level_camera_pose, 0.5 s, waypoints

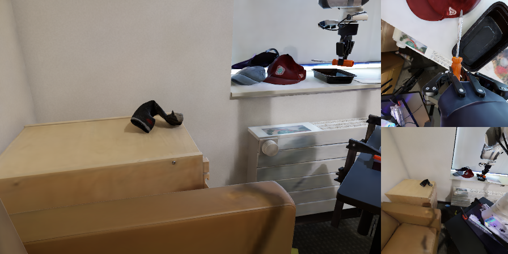R 678 187 1298, -1 100 0, 75 1 66, 30. Camera 341, 0 35 94, 100 1 0
R669547575499600500575501566030

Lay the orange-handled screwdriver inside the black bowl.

R683556595500600499589500545000
